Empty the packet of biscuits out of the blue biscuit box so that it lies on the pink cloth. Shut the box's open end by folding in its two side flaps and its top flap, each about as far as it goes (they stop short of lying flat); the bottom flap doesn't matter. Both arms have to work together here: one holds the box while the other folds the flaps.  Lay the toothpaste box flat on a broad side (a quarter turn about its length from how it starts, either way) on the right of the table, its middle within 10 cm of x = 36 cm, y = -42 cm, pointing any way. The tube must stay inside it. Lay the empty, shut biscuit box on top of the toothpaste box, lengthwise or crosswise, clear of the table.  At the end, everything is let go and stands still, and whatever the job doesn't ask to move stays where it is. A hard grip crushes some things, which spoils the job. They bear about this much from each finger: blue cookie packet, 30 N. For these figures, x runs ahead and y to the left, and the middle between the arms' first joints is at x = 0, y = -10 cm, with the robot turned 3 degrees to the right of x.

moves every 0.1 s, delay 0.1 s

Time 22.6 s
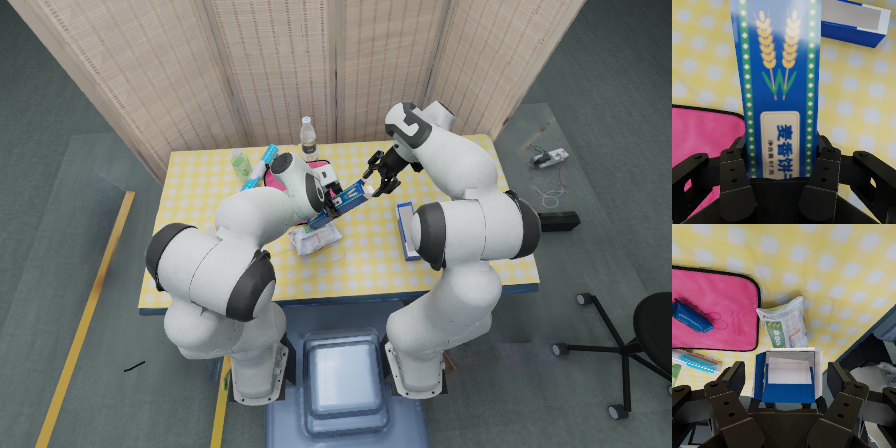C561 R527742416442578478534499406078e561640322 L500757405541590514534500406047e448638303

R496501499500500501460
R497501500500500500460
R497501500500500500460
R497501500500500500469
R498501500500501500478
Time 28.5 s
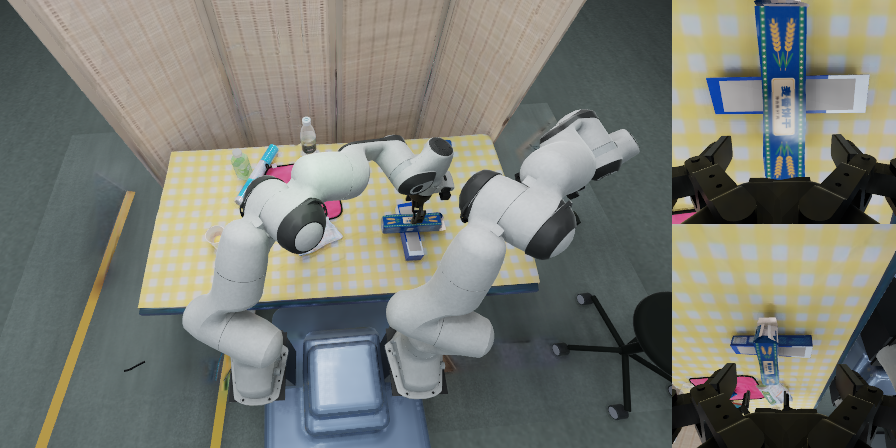C561 R639742400439579494508499400085e588651338 L563762405493600500508500400085e471663345

L490469497
L497490497
L499498498
hold
hold
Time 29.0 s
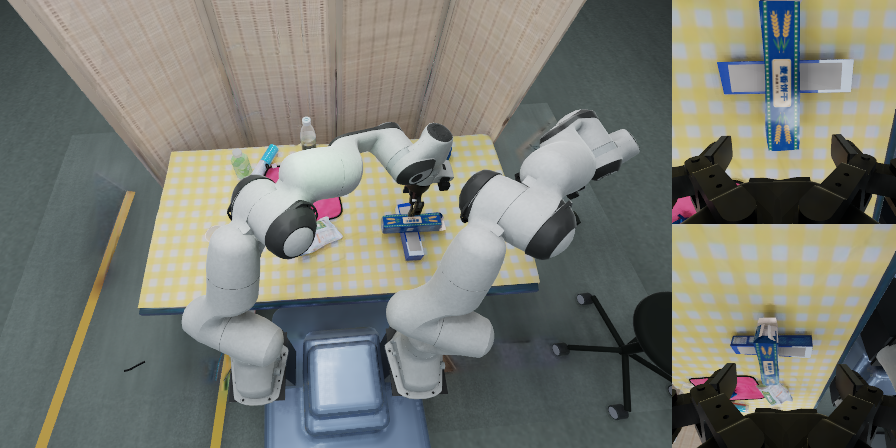C561 R639742400439579494508499400085e588651338 L560752405493600499508500400085e467657341

hold
hold
hold
hold
hold
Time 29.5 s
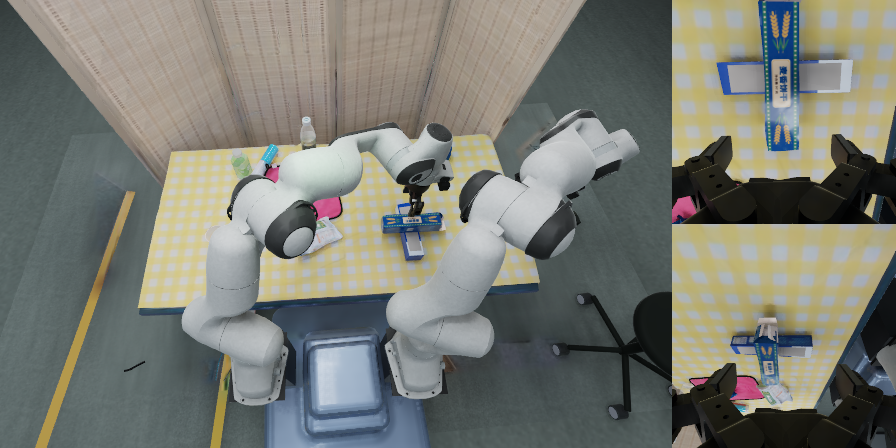C561 R639742400439579494508499400085e588651338 L560752404493600499507500400085e467657341

hold
hold
hold
hold
hold
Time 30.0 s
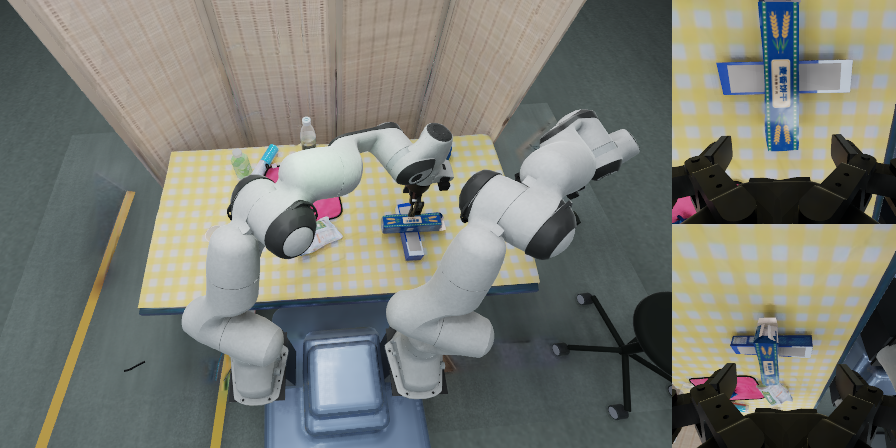C561 R639742400439579494508499400085e588651338 L560752404494600499507500400085e467657341

hold
hold
